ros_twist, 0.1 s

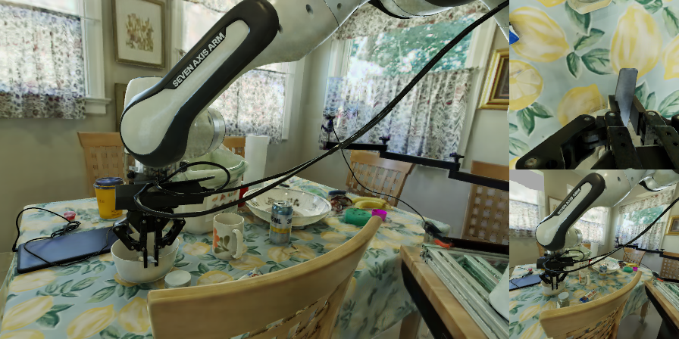R 689 4 81, 0 1 -100, 81 59 0, 16. Camera 424 453 384, 15 -97 -21, -98 -17 7

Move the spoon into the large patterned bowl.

twist: {linear: {x: -0.024, y: -0.020, z: 0.227}, angular: {x: 0.00, y: 0.00, z: 0.00}}
gripper: {position: 0.000}
